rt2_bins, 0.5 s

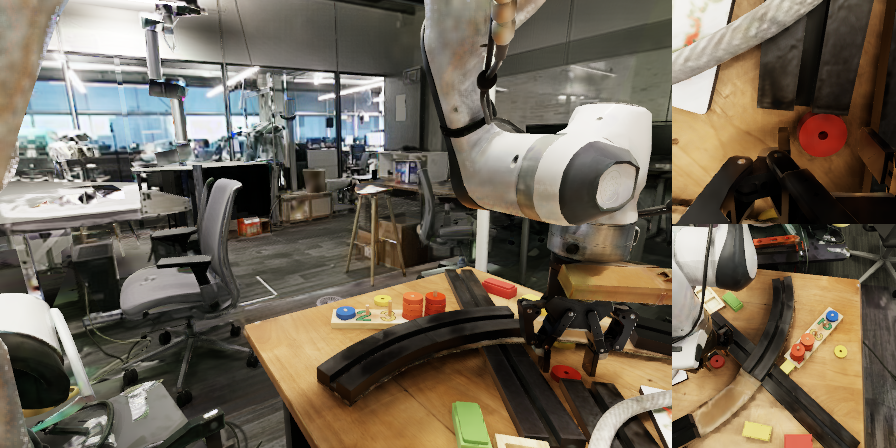R 613 -133 20, 1 2 -100, -66 75 1, 51. Camera 83 -277 338, 62 75 -23, 77 -64 -3

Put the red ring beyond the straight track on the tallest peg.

0 127 128 128 128 128 128 96
